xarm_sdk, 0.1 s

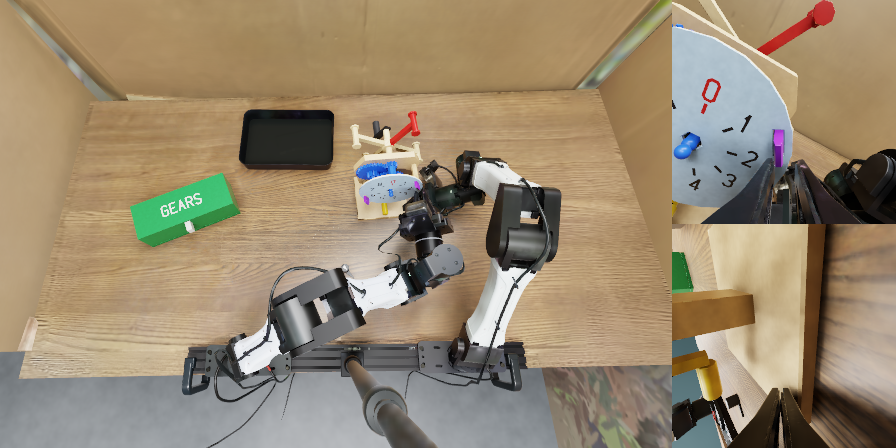R 377 -154 24, -3 81 -58, 3 -58 -81, 0. L 338 -151 191, 100 5 -1, 5 -87 50, 14. Camera 33 34 893, 33 1 -94, -1 -100 -1
right.set_servo_cartesian([377.2, -153.7, 23.9, -125.6, -0.3, 2.5])
right.set_gripper_position(0)
left.set_servo_cartesian([337.7, -150.9, 191.3, 91.5, -60.3, 91.6])
left.set_gripper_position(137)

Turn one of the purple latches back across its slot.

right.set_servo_cartesian([362.5, -156.1, -2.0, -129.8, 2.9, 4.5])
right.set_gripper_position(4)
left.set_servo_cartesian([352.3, -147.1, 193.1, 91.4, -60.3, 92.6])
left.set_gripper_position(136)
